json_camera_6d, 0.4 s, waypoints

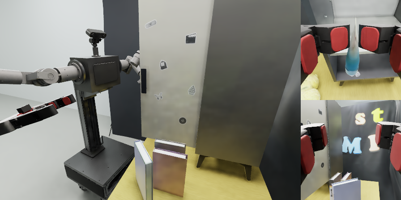R -356 17 591, 94 -30 -18, -7 35 -93, 106. L 304 -131 1023, 85 49 -20, -41 36 -84, 2. Base. Head 0 34. Camera 707, 0 -94 -34
{"right": {"position": [-0.356, 0.017, 0.591], "rotation": [-0.344, -0.887, -0.309, -0.068, 0.352, -0.934], "gripper": 0.106}, "left": {"position": [0.304, -0.131, 1.023], "rotation": [0.338, -0.792, -0.508, -0.411, 0.361, -0.837], "gripper": 0.002}, "base": [0.000, 0.000, 0.000], "head": [0.000, 0.592]}

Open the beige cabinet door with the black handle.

{"right": {"position": [-0.356, 0.017, 0.591], "rotation": [-0.347, -0.888, -0.303, -0.066, 0.345, -0.936], "gripper": 0.106}, "left": {"position": [0.357, -0.116, 0.989], "rotation": [0.369, -0.815, -0.447, -0.338, 0.331, -0.881], "gripper": 0.000}, "base": [0.000, 0.000, -0.003], "head": [0.000, 0.590]}
